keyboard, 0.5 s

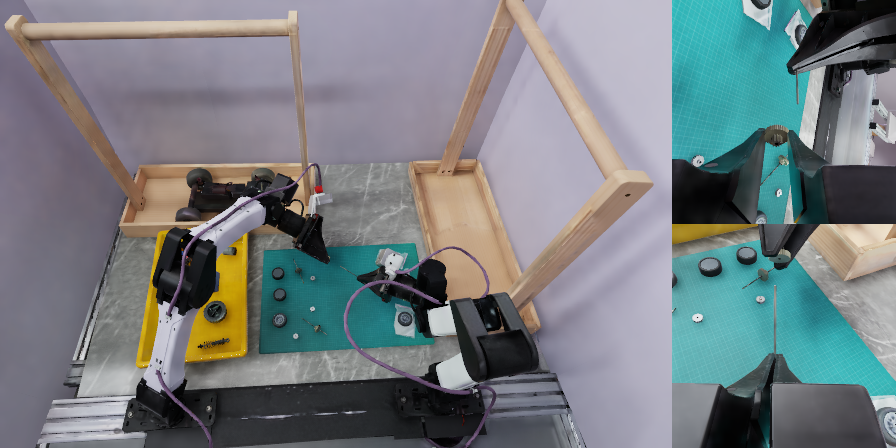R 74 884 439, -89 15 44, 42 -11 90, 1. L -22 856 488, 87 42 -26, 22 -79 -57, 19. Camera 972, 1 82 57, 100 -1 0

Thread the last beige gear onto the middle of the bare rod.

R> x1 L> d9 f5 s4 x6
